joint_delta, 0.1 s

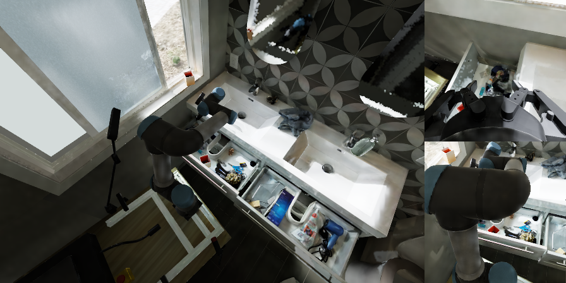R joints -172 -77 102 -108 -61 -100, 483 327 82, -18 47 -87, 95 30 -4, 85. Camera -106 -306 1109, 40 35 -85, 65 -76 -1

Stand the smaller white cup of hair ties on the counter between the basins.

R540514441465497658501
